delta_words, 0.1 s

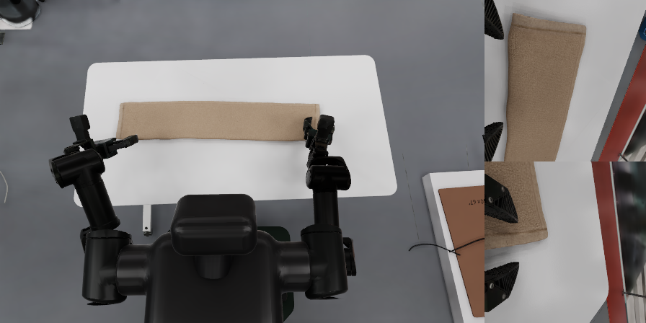R 309 1255 582, 20 54 82, 97 0 -24, 52. L -391 1188 483, 37 70 61, 90 -43 -5, 94. Camera 1281, 1 95 31, 100 -1 0

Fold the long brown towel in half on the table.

R right 0 tipaway 0 close 1
